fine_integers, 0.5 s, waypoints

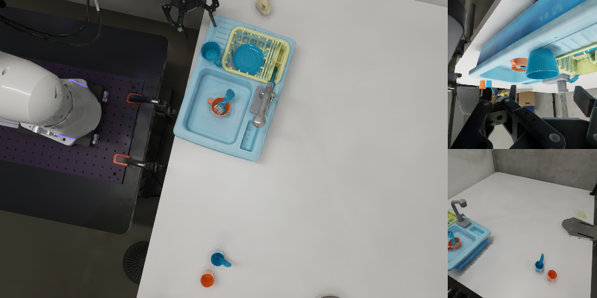R 300 285 182, 49 -64 -58, 81 59 3, 78. Camera 434 -72 1053, -1 6 -100, 98 20 0
29992,28535,18156,10303,19877,-4878,7803

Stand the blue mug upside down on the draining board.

31789,26748,14201,7728,15113,-6532,7800
